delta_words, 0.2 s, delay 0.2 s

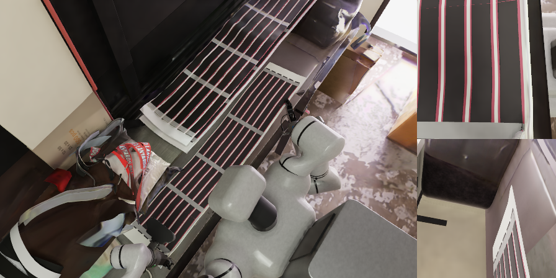R 342 1173 749, -10 23 97, 27 94 -20, 10. L -146 1177 101, 18 98 7, 79 -10 -60, 9. Camera 1242, 0 90 43, 100 0 0

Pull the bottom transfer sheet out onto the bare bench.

R left 10 down 16 away 3 tipaway 0 close 10 L left 10 down 19 near 1 tipleft 2 close 9
